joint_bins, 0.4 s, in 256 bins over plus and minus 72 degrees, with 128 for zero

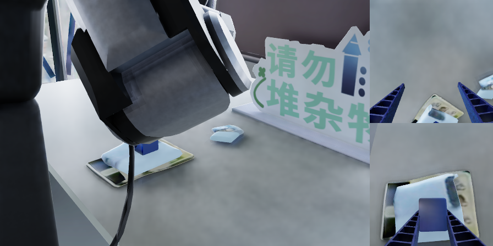R joints -19 -34 40 -119 -51 75 -131, 221 -9 49, -5 57 -82, 100 8 0, 40. L joints -57 48 -52 -98 65 91 -13, 370 166 100, 3 4 -100, 72 -69 -1, 93. Camera -134 -647 378, 54 76 -37, 81 -58 0

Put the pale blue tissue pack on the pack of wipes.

128 127 126 122 128 132 134 82 128 128 128 128 128 128 128 232
